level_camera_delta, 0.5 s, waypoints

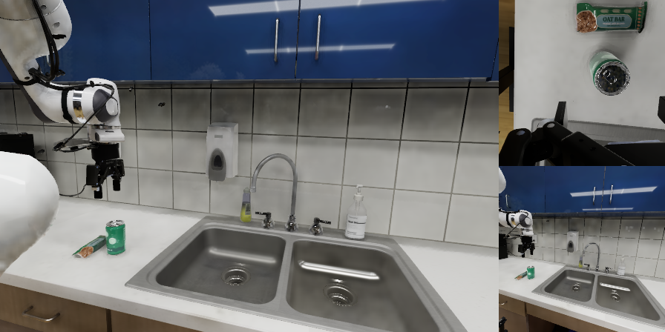R -439 225 747, 0 100 0, 6 0 100, 87. Camera 432, 1 15 99, 100 -3 0

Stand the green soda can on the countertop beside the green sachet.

done
